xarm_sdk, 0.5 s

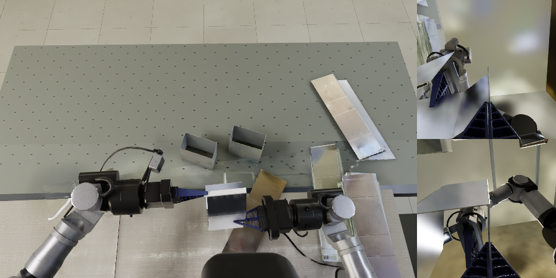R 295 -40 225, -9 100 1, -99 -9 9, 2. L 340 47 334, 10 -100 0, -9 0 100, 3. Camera 62 36 1174, 46 0 -89, -1 -100 0
right.set_servo_cartesian([295.4, -39.7, 225.1, 85.8, 84.8, -179.0])
right.set_gripper_position(13)
left.set_servo_cartesian([339.9, 47.5, 333.8, 89.8, -5.4, 5.5])
left.set_gripper_position(26)

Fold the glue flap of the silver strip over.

right.set_servo_cartesian([303.5, -38.9, 220.3, -88.2, 73.1, 7.2])
right.set_gripper_position(0)
left.set_servo_cartesian([321.6, 44.1, 325.9, 89.5, 15.8, 5.1])
left.set_gripper_position(0)
